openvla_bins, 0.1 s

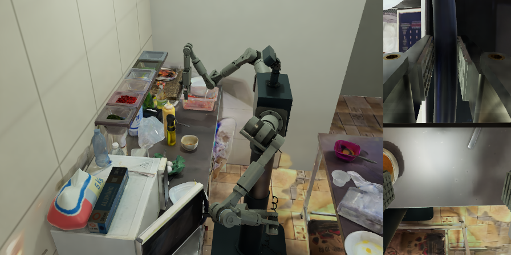R -28 -213 2279, 1 82 58, 17 -57 80, 81. L 72 412 1628, -88 9 47, -35 54 -77, 18. Camera 1404, 0 -83 -56

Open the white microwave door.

128 128 128 128 128 128 255 141 137 114 125 138 128 38
